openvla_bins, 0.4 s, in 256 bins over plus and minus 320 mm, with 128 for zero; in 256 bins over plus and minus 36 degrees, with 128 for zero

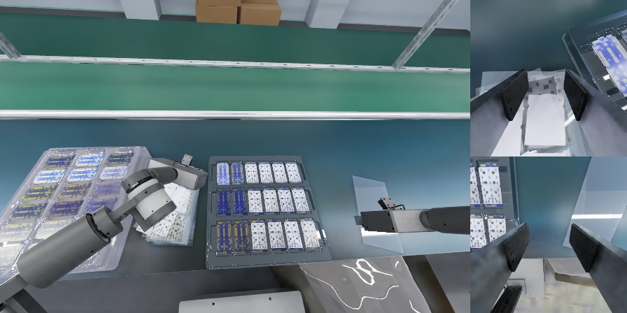R 380 181 518, -7 33 94, 100 -1 8, 48. L -155 49 664, 14 0 99, 94 30 -13, 42. Camera 620, 7 -56 -83

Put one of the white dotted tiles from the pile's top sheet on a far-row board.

128 128 128 128 128 128 144 128 127 126 128 128 128 113
